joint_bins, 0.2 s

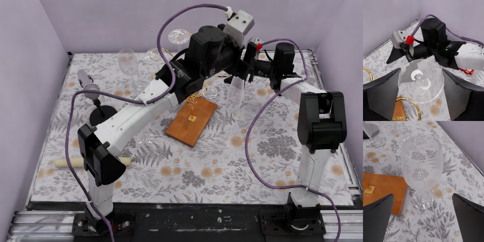R joints 2 120 82 21 -65 -15, 512 -139 165, 37 92 -14, 93 -37 0, 89. L joints -50 111 120 -21 -1 -3, 374 -135 384, 65 -74 -19, -74 -67 5, 63. Camera -169 26 934, 52 2 -86, 0 -100 -3

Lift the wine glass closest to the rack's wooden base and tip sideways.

128 128 127 128 128 128 255 129 128 127 129 128 127 138
